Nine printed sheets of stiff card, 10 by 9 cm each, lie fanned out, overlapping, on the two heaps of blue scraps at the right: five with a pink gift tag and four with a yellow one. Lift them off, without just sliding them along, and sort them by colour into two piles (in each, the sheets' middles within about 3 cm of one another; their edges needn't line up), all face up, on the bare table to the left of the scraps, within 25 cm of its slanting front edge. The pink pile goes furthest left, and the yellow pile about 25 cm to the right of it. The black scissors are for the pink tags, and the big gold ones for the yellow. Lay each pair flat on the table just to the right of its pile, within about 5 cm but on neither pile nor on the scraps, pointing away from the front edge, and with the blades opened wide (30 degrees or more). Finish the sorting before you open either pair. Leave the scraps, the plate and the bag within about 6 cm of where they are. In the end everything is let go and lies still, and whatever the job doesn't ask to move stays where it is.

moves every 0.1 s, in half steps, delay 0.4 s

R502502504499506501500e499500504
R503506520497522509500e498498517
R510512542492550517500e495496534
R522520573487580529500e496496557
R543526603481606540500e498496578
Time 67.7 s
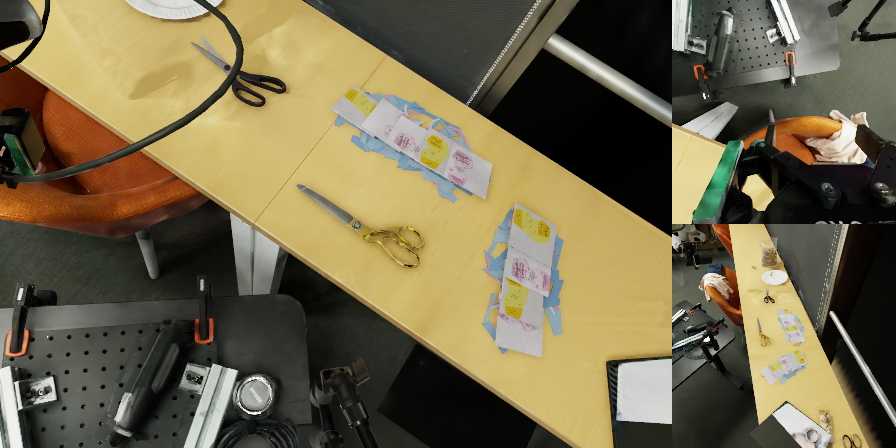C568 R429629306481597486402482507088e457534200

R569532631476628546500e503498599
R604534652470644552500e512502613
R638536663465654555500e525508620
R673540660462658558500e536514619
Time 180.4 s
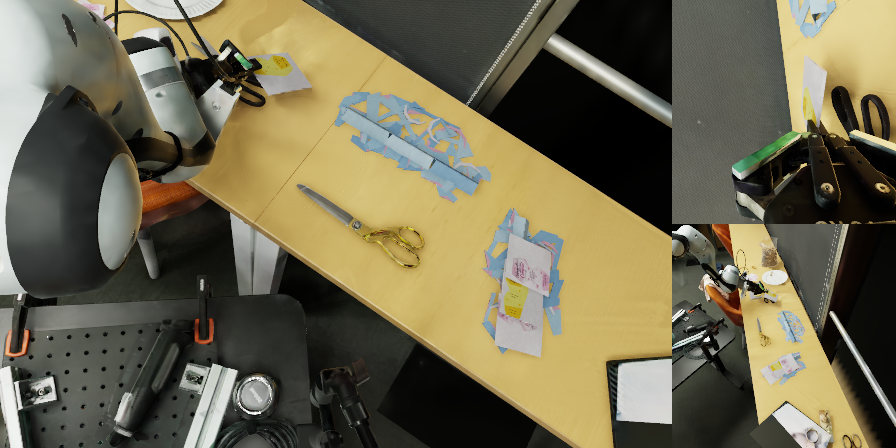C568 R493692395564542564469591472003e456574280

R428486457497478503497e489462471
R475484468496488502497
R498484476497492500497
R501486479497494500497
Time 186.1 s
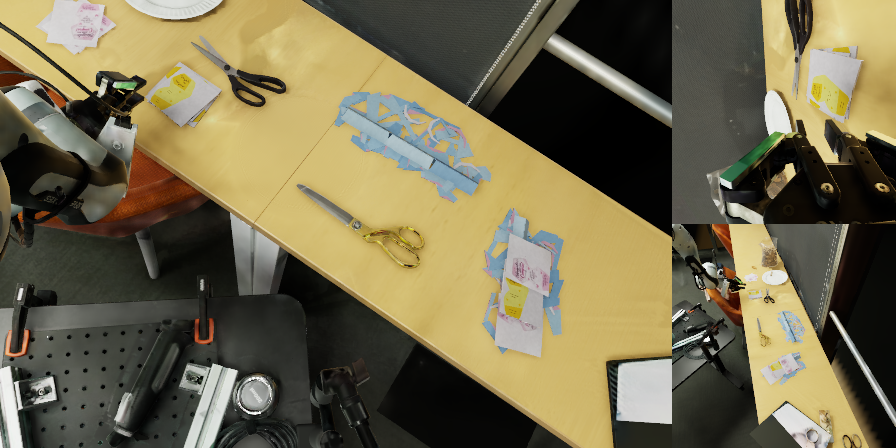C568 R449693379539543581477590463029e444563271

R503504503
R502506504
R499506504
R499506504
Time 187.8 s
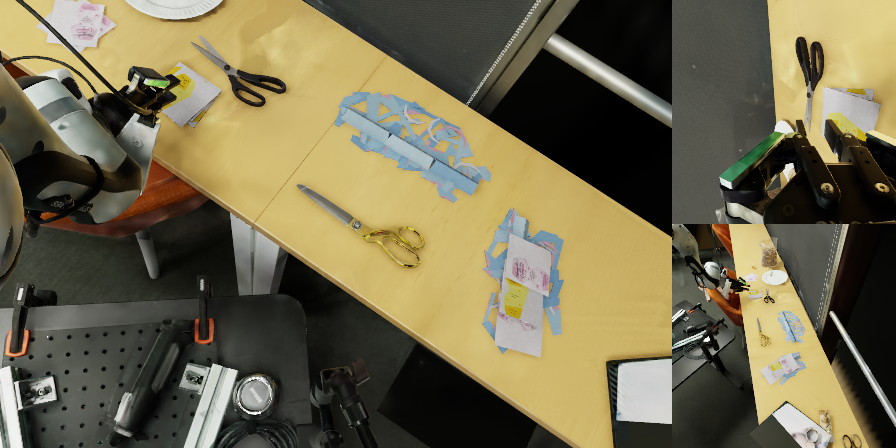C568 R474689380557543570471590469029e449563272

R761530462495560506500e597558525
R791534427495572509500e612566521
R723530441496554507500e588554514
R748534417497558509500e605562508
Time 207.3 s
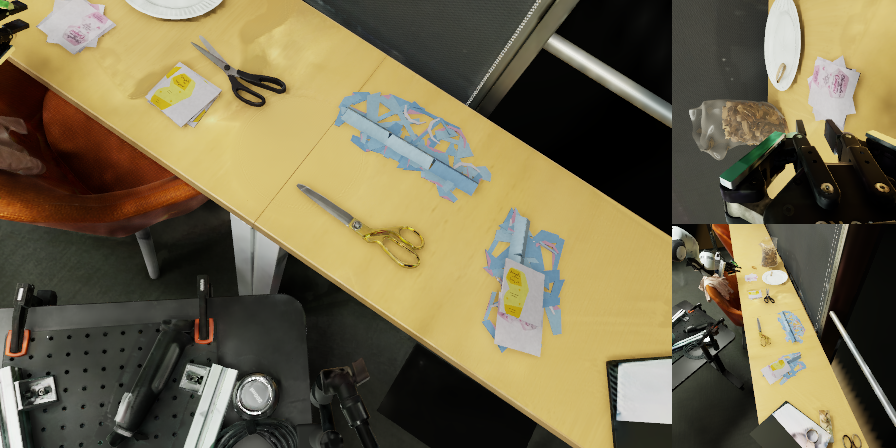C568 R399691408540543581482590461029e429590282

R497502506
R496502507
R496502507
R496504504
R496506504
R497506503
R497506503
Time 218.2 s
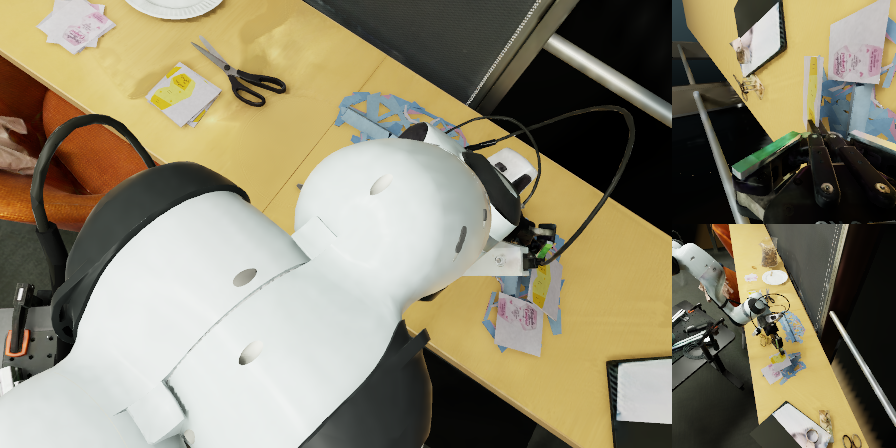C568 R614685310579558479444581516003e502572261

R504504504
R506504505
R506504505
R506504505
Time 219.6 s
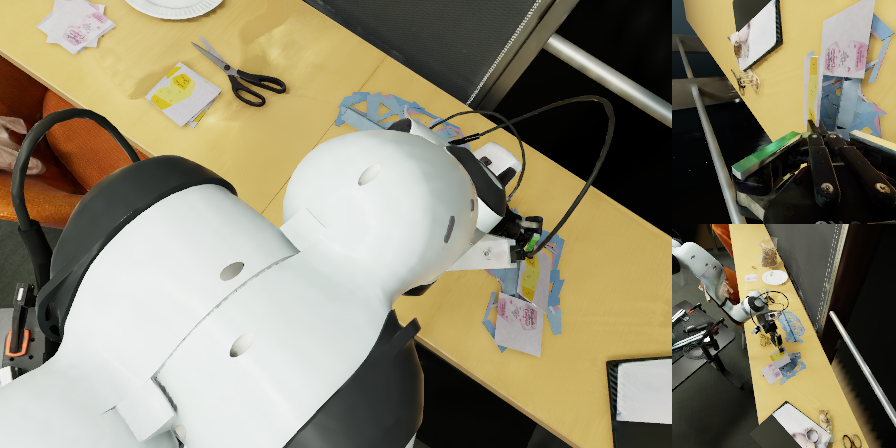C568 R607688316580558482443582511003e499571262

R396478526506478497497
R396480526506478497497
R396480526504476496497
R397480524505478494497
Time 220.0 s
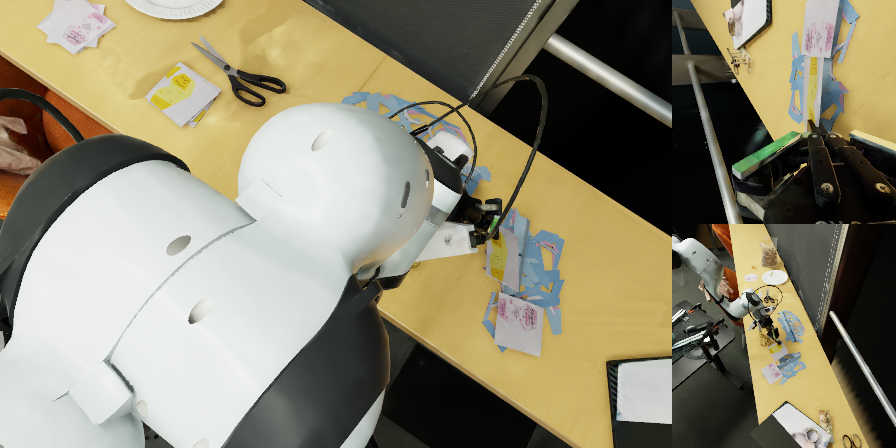C568 R595689323582556491444583505003e494568264

R397480524505478494497
R397480524505478494497
R399480526505478494497
R400480524505478494497
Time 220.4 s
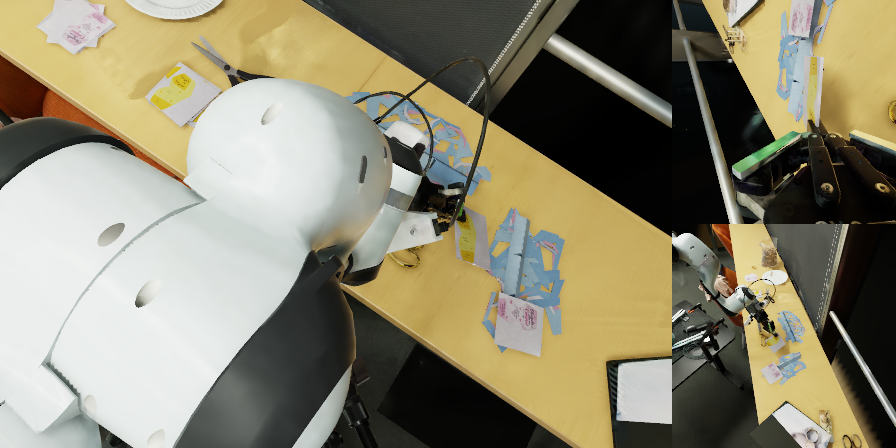C568 R581690330583556501444583499003e489565265

R400480524505476494497
R400480524506476497497
R400480524506476497497
R402478526506478497497
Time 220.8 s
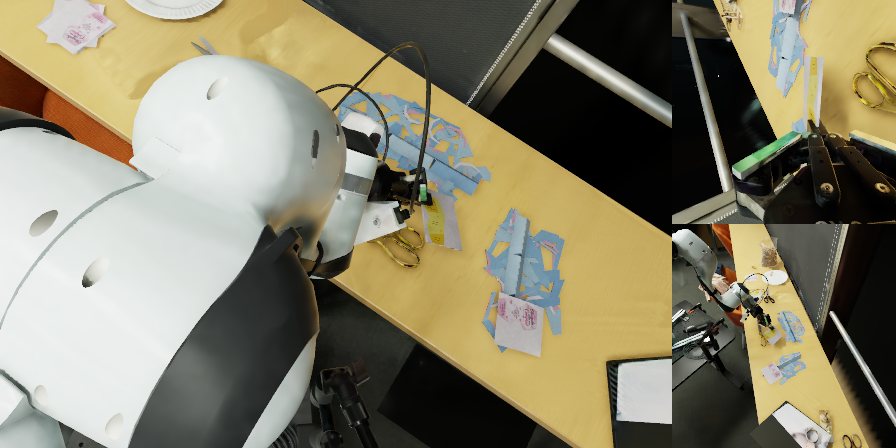C568 R567690337584554510446584494003e483563266

R403478524505478494497
R402480526505476494497
R402482526507476496497
R403482524507476496497
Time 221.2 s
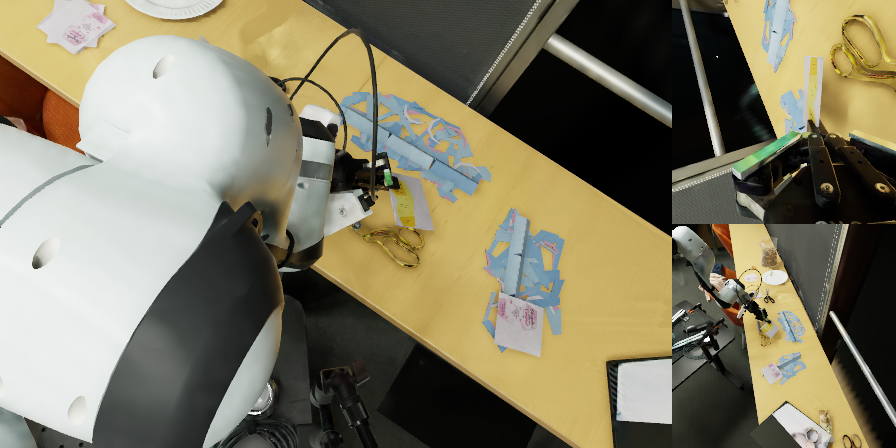C568 R554690343582553519448585488003e479561266

R403480524507476496497
R405480526507476496497
R405480526507476496497
R405480526506476497497
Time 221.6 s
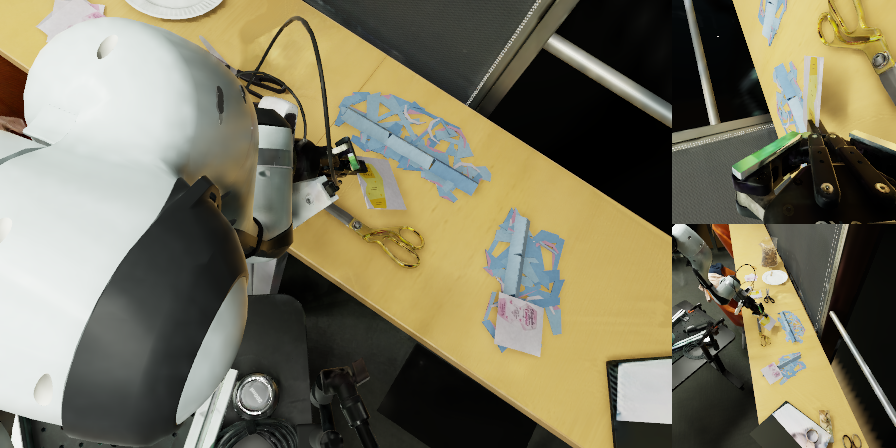C568 R540691350581552529451586483003e474560267

R405482526507476498497
R405482526507476498497
R405482526508476497497
R405484526507476496497
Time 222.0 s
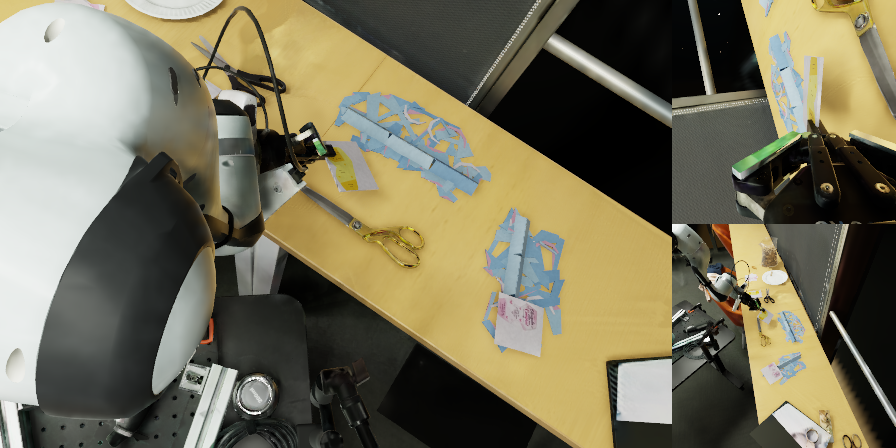C568 R526691356578550537455587478003e470560268

R406486527506476497497
R405488528506476497497
R406490530506474497497
R409492532506474497497
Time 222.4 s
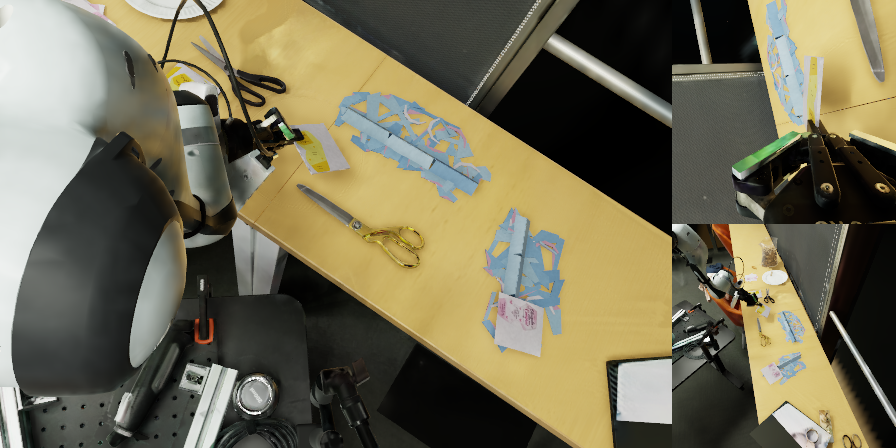C568 R513690363574549546458587475003e466560269

R408496534506474497497
R408498537506474497497
R408500540506476497497
R408504542506476497497
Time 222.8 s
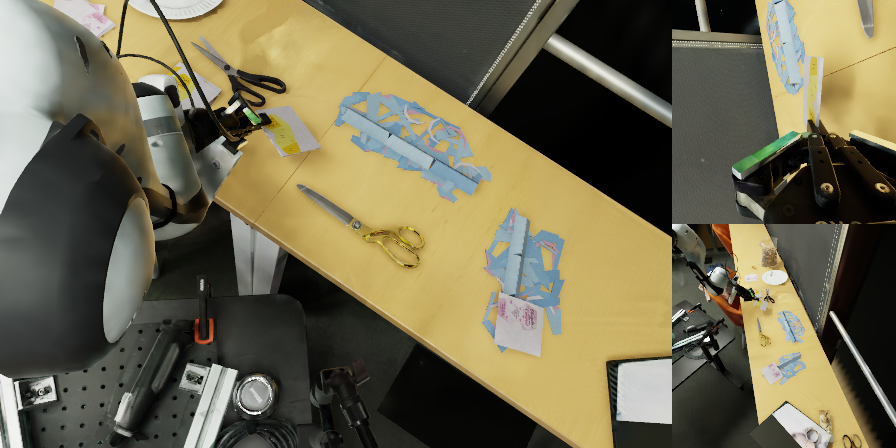C568 R499690368569547554463588471003e462560270

R408508545503474497497
R408510545503474497497
R408512548501472496497
R408514548503472494497
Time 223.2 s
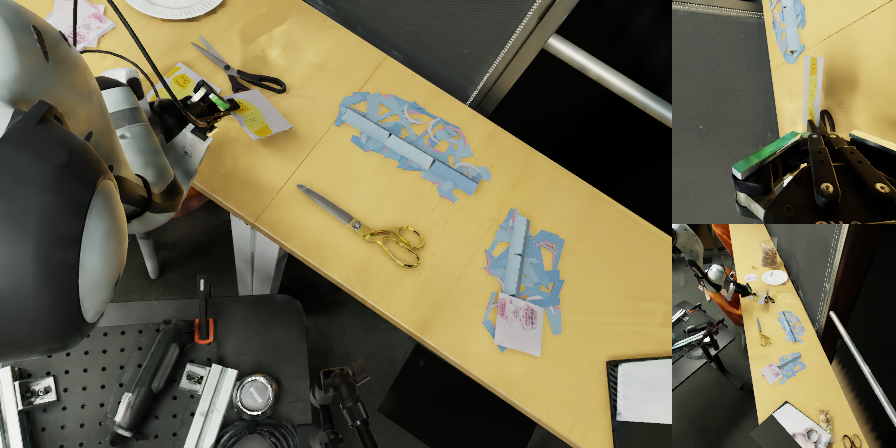C568 R487689373565546561466589469003e459561270

R407516547503470494497
R412528544503476497497
R416538542503482497497
R428554536501488499497
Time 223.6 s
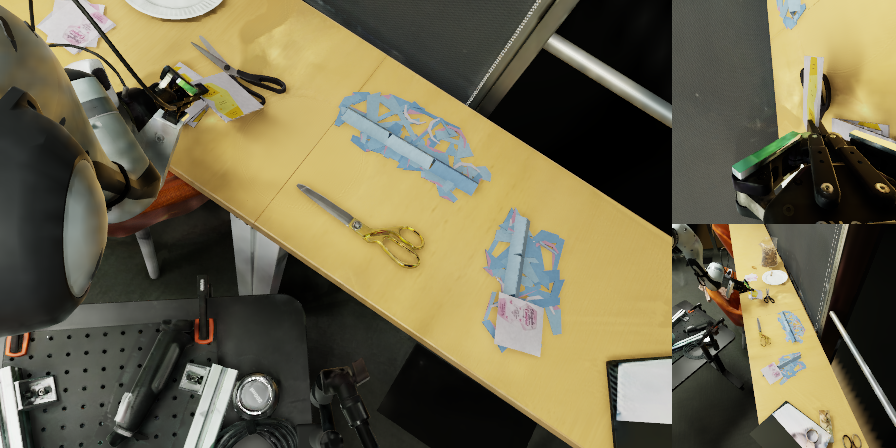C568 R474689379558545568471589466003e456563272

R437568532501492499497
R460566522501494499497
R476556513
R489538509
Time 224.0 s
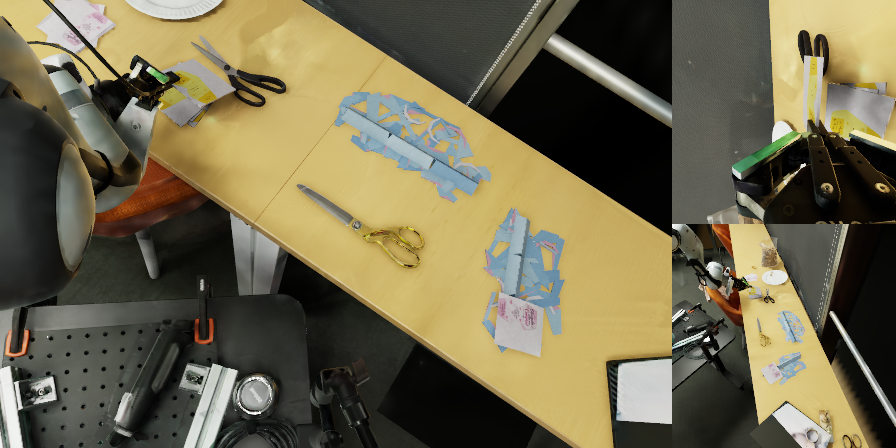C568 R460692386551543574475590464003e452568276

R492522506
R493508504503496500526
R492502503503494500526
R492500500503494500526
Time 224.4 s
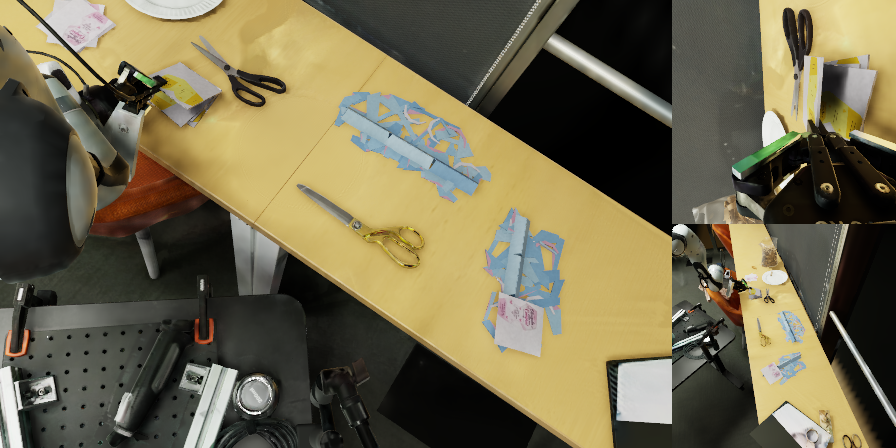C568 R456701388551543574476590464003e450574280

R492502500501494501513
R492502500
R493502499
R494504497
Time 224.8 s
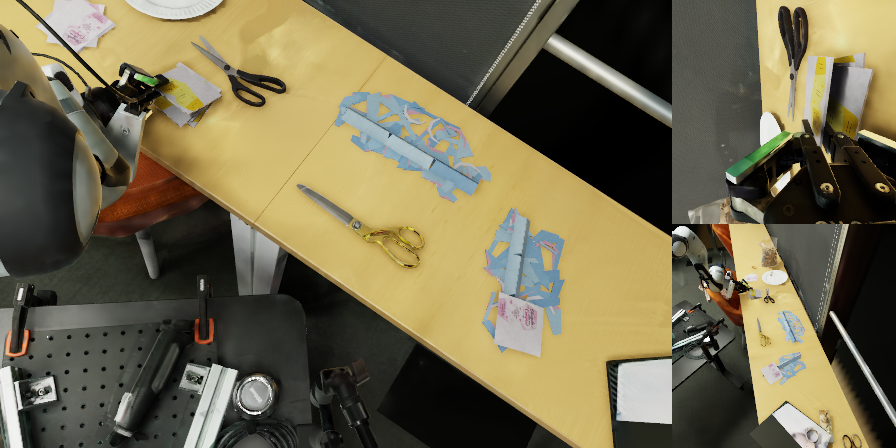C568 R456702388552543574476590464022e450576281

R496504496
R497504494
R500502494
R501500496
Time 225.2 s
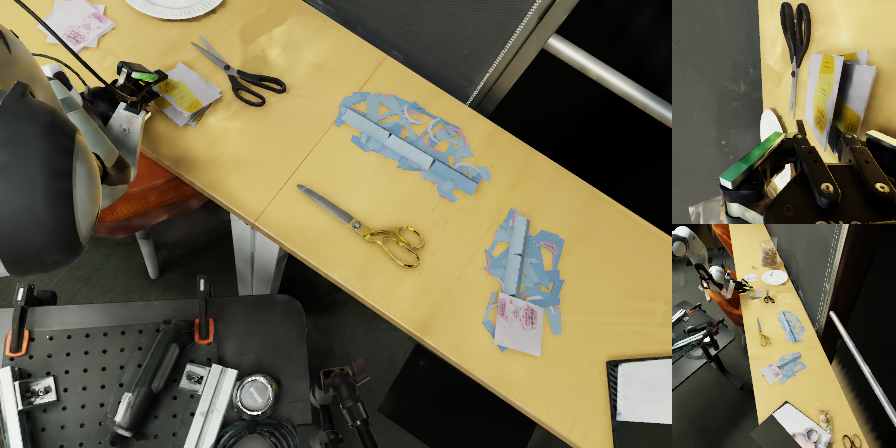C568 R455702389550542575477591464029e450576281

R494498486
R485496475
R478492462
R475486457
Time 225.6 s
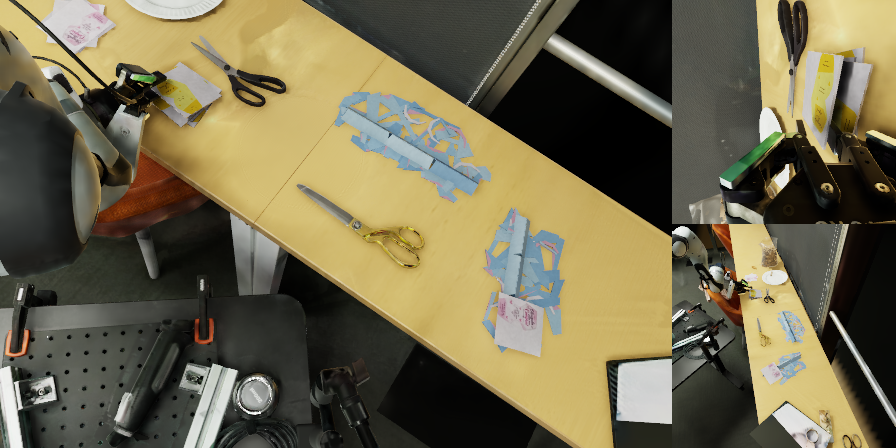C568 R455702389549543576477590464029e450576281

R479462458
R483440459
R490416464503504497500
R495400465503506497500
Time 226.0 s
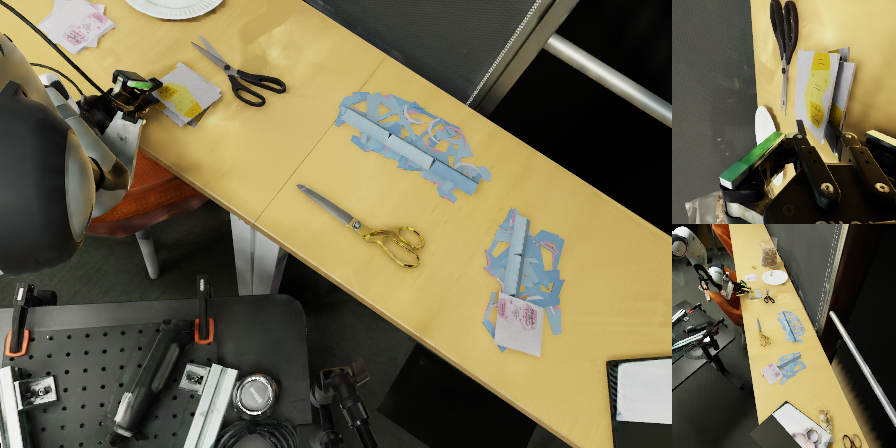C568 R452705386548544576476590463029e449576280

R501416470501506496500
R503440473498506496500
R506464476497506494500
R507480481497506494500
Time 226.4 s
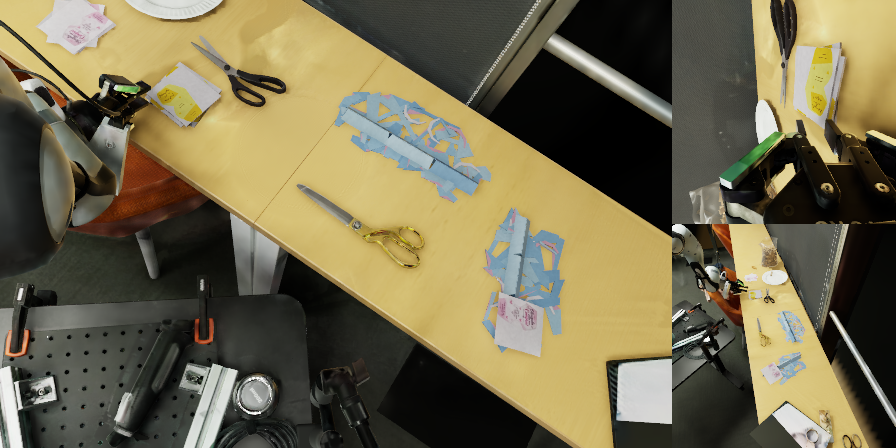C568 R449699382547544577476590463029e448571278

R505484486497506494500
R505484489497506494500
R504482490498504496500
R504484493
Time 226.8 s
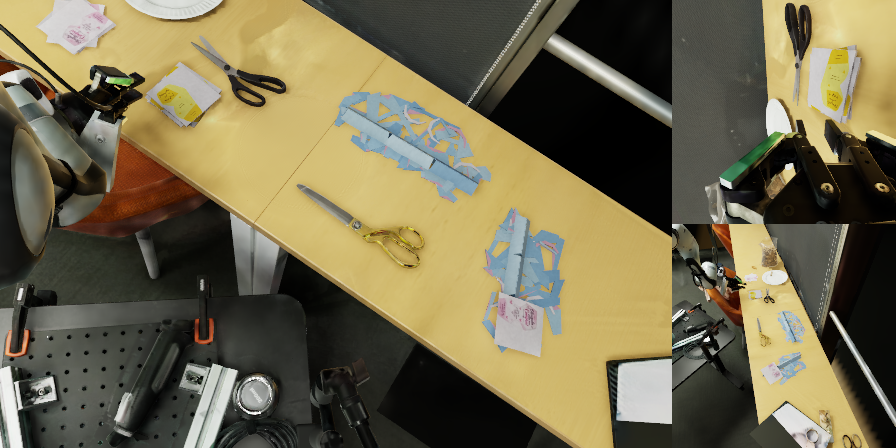C568 R448693380547543577476590464029e448566274

R504488496
R506494497
hold
hold
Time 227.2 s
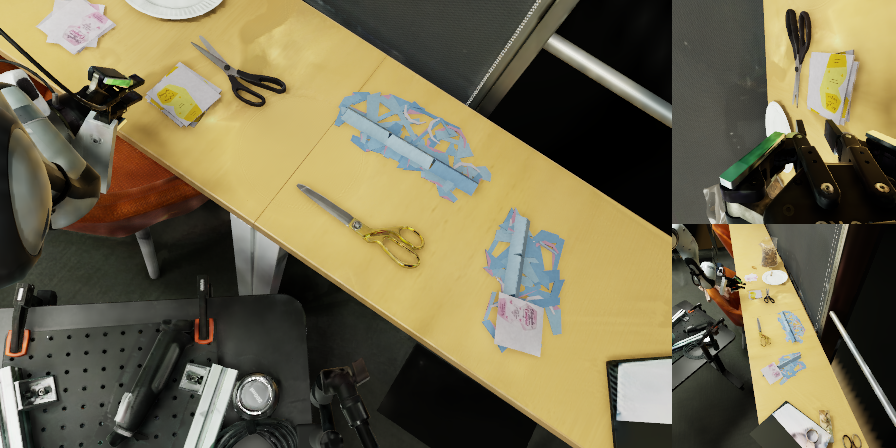C568 R448693379549543576477590464029e447566274

R501504501
R500504503
R497504503
R497504503
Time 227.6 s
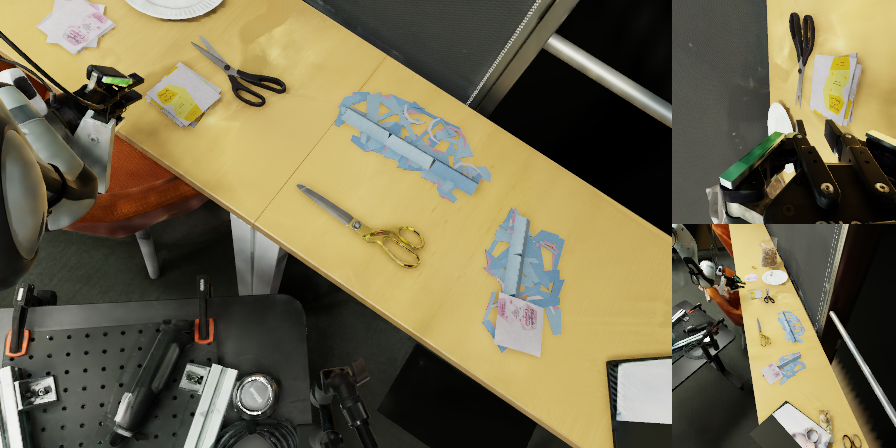C568 R449691379550543575477590464029e448564273

R497504503
R497504503
R500504503
R500504503
R519504504500504500500e504504504
R575508505497518500500e519508509
R657514502496538502500e540514516
R747520494493560502500e564522522
R825526473493580504500e589532526
R744528480494560503500e569532523
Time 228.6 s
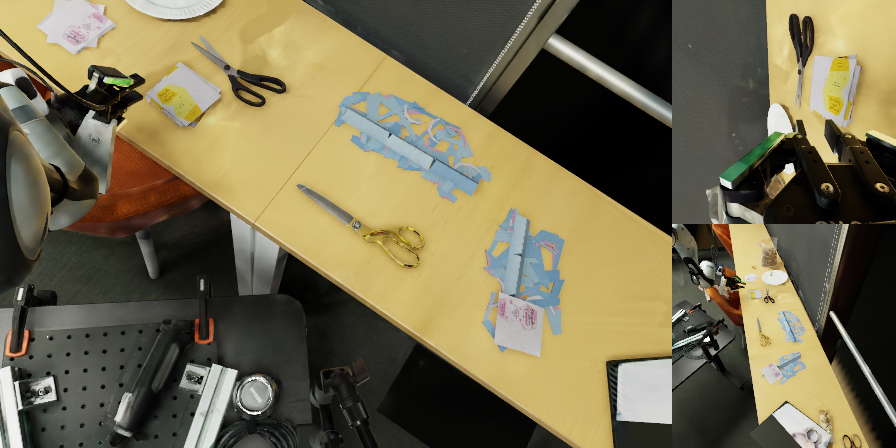C568 R450691379551543575476590464029e449564273

R770536455496568507500e580540523
R799542416496582510500e591546520
R727534434497564509500e567538516
R763532401499572510500e587542510
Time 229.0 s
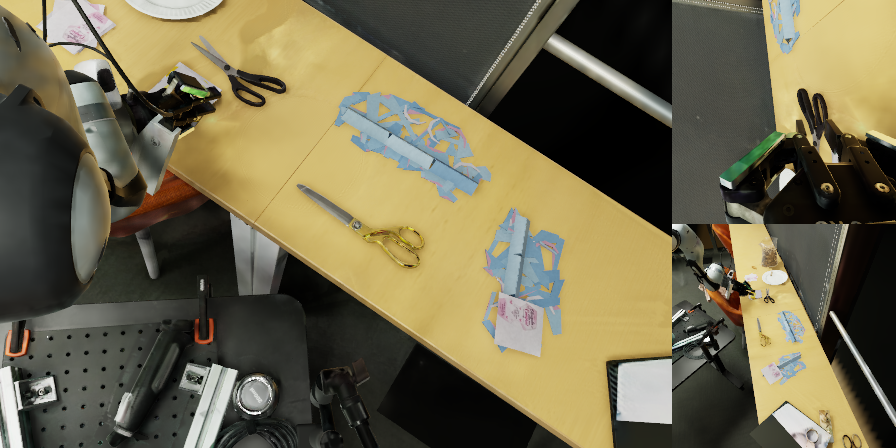C568 R486691375571544554467590471029e457565274

R782534361502582513500e599546503
R712528392502562510500e575538502
R724528367505566510500e588542494
R719528343507572510500e590544489
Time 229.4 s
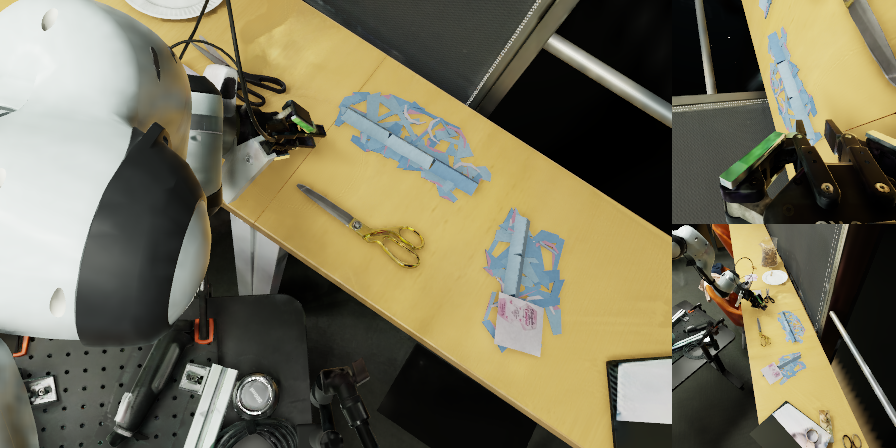C568 R533694359586548518454588486029e472569275

R722526316510578510500e593546483
R662520375509552505500e569538488
R635520388509544505500e562536487
R601520411510538504500e548534490
